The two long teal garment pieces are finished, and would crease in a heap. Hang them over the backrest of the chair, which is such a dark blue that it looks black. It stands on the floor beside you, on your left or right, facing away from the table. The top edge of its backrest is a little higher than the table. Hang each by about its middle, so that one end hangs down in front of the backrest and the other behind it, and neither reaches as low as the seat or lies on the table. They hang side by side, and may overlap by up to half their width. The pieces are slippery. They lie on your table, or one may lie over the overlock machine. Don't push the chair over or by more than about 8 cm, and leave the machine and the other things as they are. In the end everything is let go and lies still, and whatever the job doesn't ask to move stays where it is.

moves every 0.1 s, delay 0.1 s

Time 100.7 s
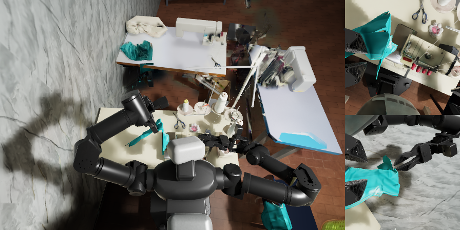C562 R529742337402492516509554583030e640711265 L475732345525596492534483407015e413666295

R433496492502497501500e508550561 Le509491484
R461496493
R487495493
hold
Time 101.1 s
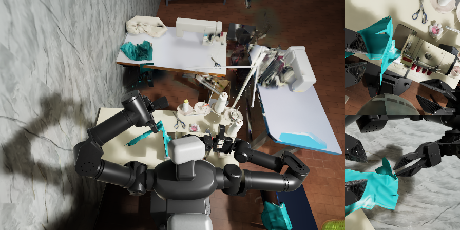C562 R509741336401492513507553585030e644725282 L475732345525596492534483407015e414664292

hold
hold
hold
hold
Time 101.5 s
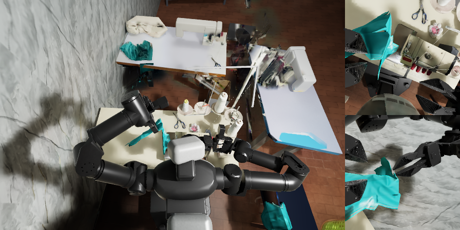C562 R509741336401492513507553585030e644725282 L475732345525596492534483407015e415664291

hold
hold
hold
hold
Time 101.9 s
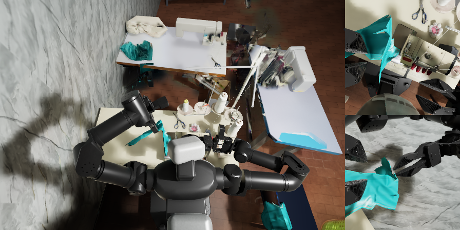C562 R509741336401492513507553585030e644725282 L475732345525596492533483407015e415664291

hold
hold
hold
hold
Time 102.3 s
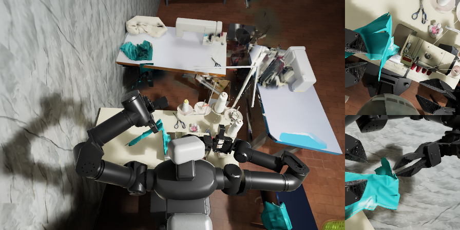C562 R509741336401492513507553585030e644725282 L475732345525596492533483407015e415664291

hold
hold
hold
hold
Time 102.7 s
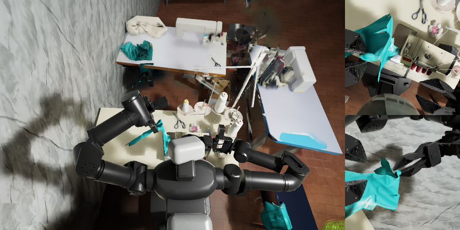C562 R509741336401492513507553585030e644725282 L475732345525596492533483407013e415664291

hold
hold
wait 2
R489500502499500499500
R478500504
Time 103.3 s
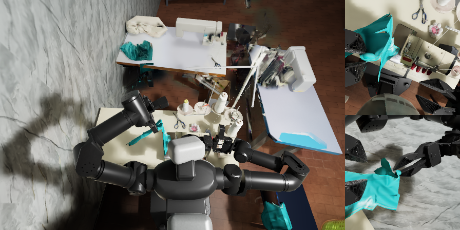C562 R508741336401492514507553584030e644726283 L475732345525596492533483407013e415664291

R474498503498499499500
R474499504498499498500
R474498505499500498500
R474498505498500498500
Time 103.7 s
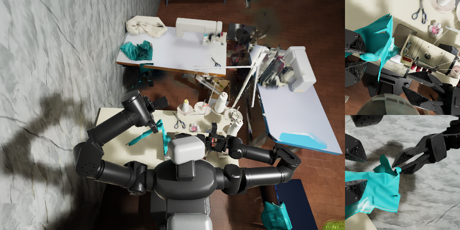C562 R499741338401495514508555583030e642732294 L475732345525596492533483407013e415664291

R474499505
R473499505499499498500
R479500504
R486498503
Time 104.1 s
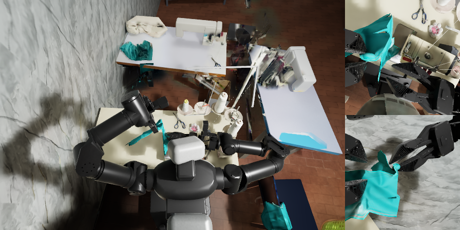C562 R487741340401498513510558581030e636740310 L475732345525596492533483407013e415664291

R490499503
R492500502
R492500503
R492501503
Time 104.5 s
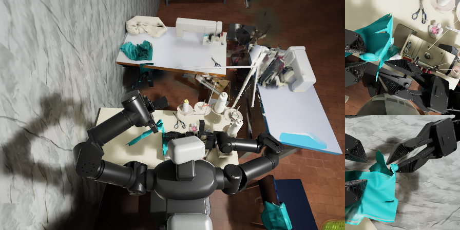C562 R483741340401498513510557581030e633743315 L475732345525596492533483407013e415664291

R496500502499501500470
R499500502499501500470
R500500500500500500479
R500501500500499500491
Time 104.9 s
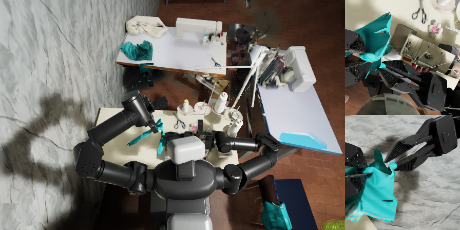C562 R481741341401499514511558581010e632744317 L475732345525596491533483407013e415664291

R500500500500500500491
R500500500500500500491
hold
hold
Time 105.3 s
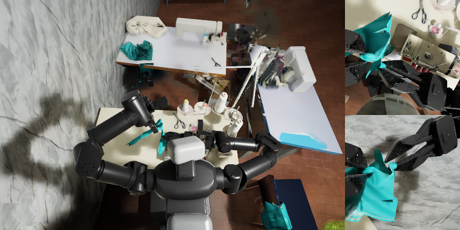C562 R481741341401499514510558581010e632744317 L475732345525596491533483407013e415664291

hold
hold
L500500500501500500518
L500500500501500500518
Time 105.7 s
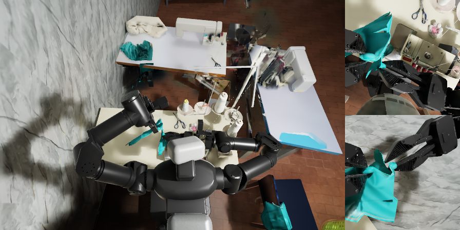C562 R481741341401498514510558581010e632744317 L475732345525596492534483407014e415664291

L500500499500500500515
L500500499500500499506
hold
hold
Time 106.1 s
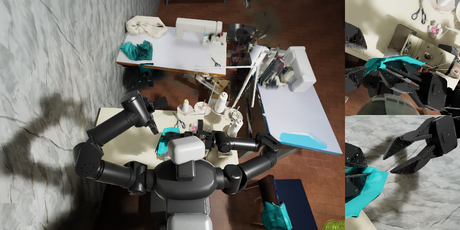C562 R481741341401498513510558581010e632744317 L475732345526596492533483407029e415664291

hold
hold
hold
hold
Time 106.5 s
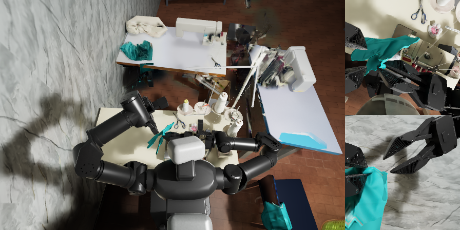C562 R481741341401498513510558581010e632744317 L475732345526596492533484407029e414664291

hold
hold
hold
hold
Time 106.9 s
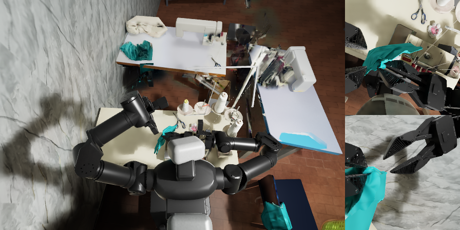C562 R481741341401498513510558581010e632744317 L475732345526596492533484407029e414664290

hold
hold
hold
hold
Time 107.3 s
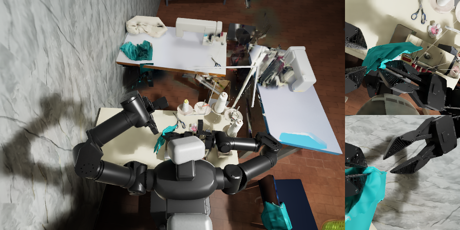C562 R481741341401498513510558581010e632743317 L475732345526596492533484407029e413665290

hold
R516489499 L483506504502502500500
R532477499 L466512507504504499500
R540471500 L460515506504504498500
R540473500 L460515506504504498500
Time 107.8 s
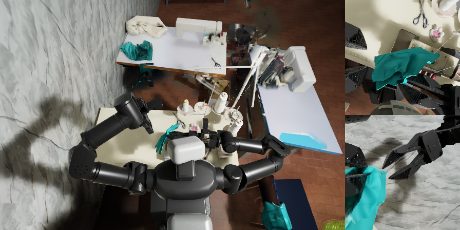C562 R489736340401498513509559580010e637736307 L466735347526597496530488405029e406670289

R547479500500502500492 L460515506504504498500
R553483501499503500492 L460516506504503498500
R557489503498503499492 L460516506504503498500
R558492504497503500492 L460516506504504498500
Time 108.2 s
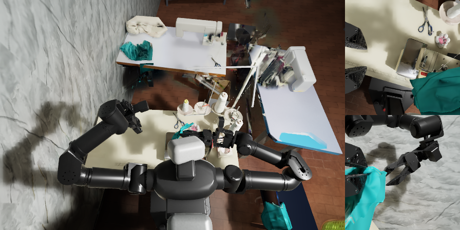C562 R509728338401498513509561579009e643723280 L448740351527596501524494403029e392685284

R561494506497505500492 L461516506504504498500
R561495503496505500492e486494441 L461516506504503498500
R560496502496505499492e484500449 L479510503502502498500
R559496501497506499492 L497505500
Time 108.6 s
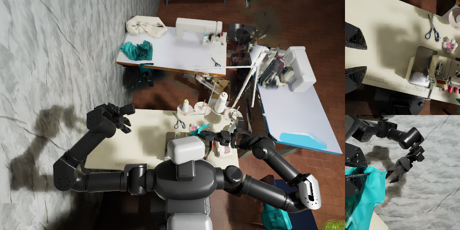C562 R533726337401500517512566574010e638716254 L433746354529596505519500402029e383703280

R556499500496511494492 Le503491493
R553500498494516488492 Le504488492
R552499496494518486492 L496498501
R553500496494518486492 L498499501
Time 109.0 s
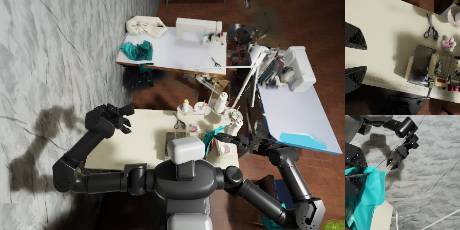C562 R555727335406513532531570565010e628712236 L433747354530595505518500402029e382703279

R554502494493517487492
R556502493493517486492 Le504490493
R557503493493517486492 Le504488492
R556503492493517486492 L497499500
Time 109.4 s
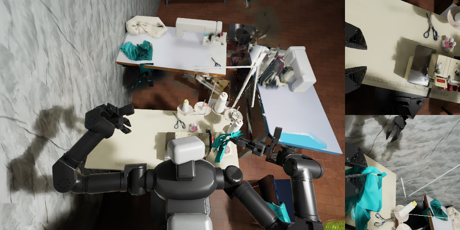C562 R578729332421535550558567546010e615705224 L433747354530595505518500402029e383702278

R555505491493517486492
R555506490493517486492
R554507490492517489492
R553507490491518492492 Le504491494
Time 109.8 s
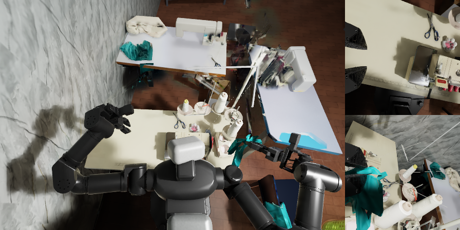C562 R600732327443555561579558522010e605699220 L432747354530595505519499402029e383700277

R552508490490519494492 Le504490494
R552510489489520495492
R551511488489520495492
R551512487489520495492
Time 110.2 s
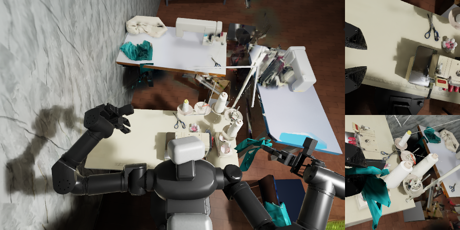C562 R621736323466568565586551491010e599689222 L432747354530595505519500402029e384698276

R549512487489520495492
R548512486489519495492
R546513483489519495492e495480515
R545514482489520495492e496482516 Le503493496
